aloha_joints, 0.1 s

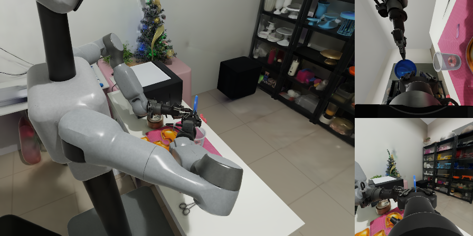R joints 18 39 -93 113 68 26 23, 501 46 248, 63 76 -14, 77 -64 0, 7. L joints -19 -42 110 -99 3 19 -57, 530 96 187, 77 -64 -1, -1 0 -100, 22. Camera 20 -681 926, 36 68 -64, 88 -47 0
[-0.326, -0.731, 1.913, -1.723, 0.054, 0.329, -0.996, 0.25, 0.319, 0.689, -1.625, 1.979, 1.179, 0.454, 0.394, 0.08]

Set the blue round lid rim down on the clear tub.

[-0.336, -0.699, 1.935, -1.743, 0.083, 0.320, -1.007, 0.27, 0.315, 0.693, -1.633, 1.974, 1.133, 0.448, 0.421, 0.00]
